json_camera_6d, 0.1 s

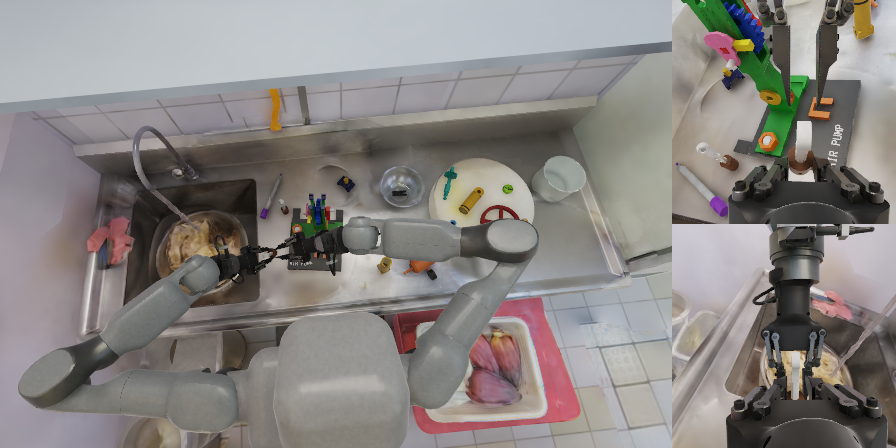R -183 90 1066, -81 22 54, -26 -97 -1, 23. L -214 98 1152, 54 -14 83, 26 96 0, 27. Camera 1285, -2 -34 -94
{"right": {"position": [-0.183, 0.090, 1.066], "rotation": [-0.521, 0.148, -0.840, -0.261, -0.965, -0.008], "gripper": 0.023}, "left": {"position": [-0.214, 0.098, 1.152], "rotation": [0.802, -0.221, -0.555, 0.264, 0.965, -0.004], "gripper": 0.027}}

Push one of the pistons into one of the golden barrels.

{"right": {"position": [-0.191, 0.091, 1.070], "rotation": [-0.553, 0.135, -0.822, -0.245, -0.969, 0.006], "gripper": 0.022}, "left": {"position": [-0.214, 0.098, 1.152], "rotation": [0.802, -0.222, -0.555, 0.264, 0.965, -0.005], "gripper": 0.000}}
